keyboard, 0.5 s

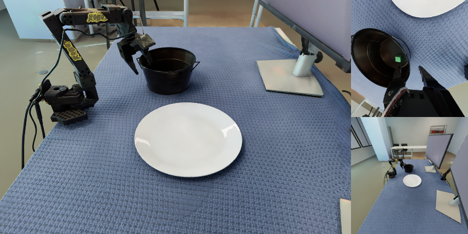R -103 305 602, 13 99 6, -78 14 -61, 41. Camera 388, -1 63 78, 100 2 0

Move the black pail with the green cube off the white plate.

> a14 r45 s8 i2 l3
